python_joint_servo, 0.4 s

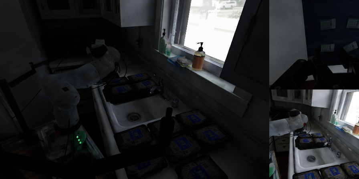R joints 7 80 77 -71 -69 100 -81, 465 564 26, -13 5 -99, -40 -92 1, 40. Camera -92 -675 673, 54 66 -53, 78 -63 0
arm.servo_j([0.120, 1.401, 1.342, -1.235, -1.206, 1.742, -1.419])
arm.gripper.move(0.040)

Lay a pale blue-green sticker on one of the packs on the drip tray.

arm.servo_j([0.134, 1.416, 1.331, -1.215, -1.209, 1.755, -1.425])
